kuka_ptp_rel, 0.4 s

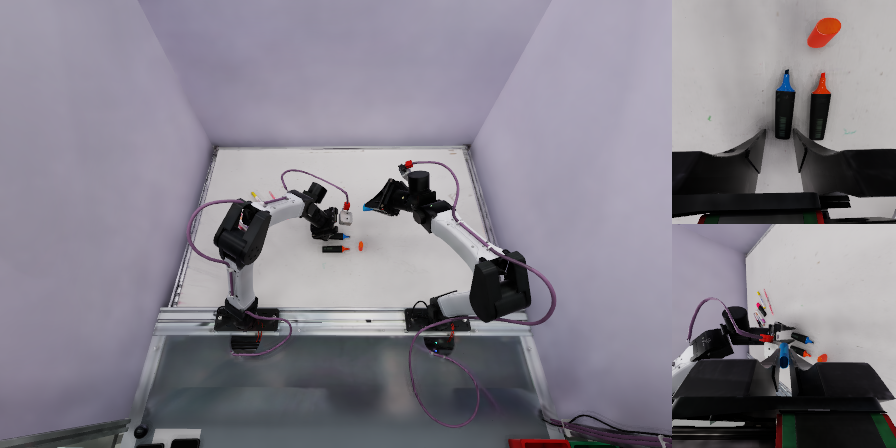R joints 18 78 53 -9 -26 45, 329 -95 192, 56 64 -52, 5 -65 -75, 15. L joints -31 113 71 -31 27 53, 312 53 22, -1 -52 -85, -100 -1 2, 42. Camera -170 9 975, 48 1 -88, 0 -100 -1

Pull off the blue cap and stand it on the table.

R: PTP_REL {A1 7.55, A2 7.13, A3 6.26, A4 -10.99, A5 13.83, A6 -4.05}
R: GRIP(0.0)
L: PTP_REL {A1 1.38, A2 -0.69, A3 8.75, A4 -11.23, A5 -6.55, A6 -12.12}
L: GRIP(42.4)
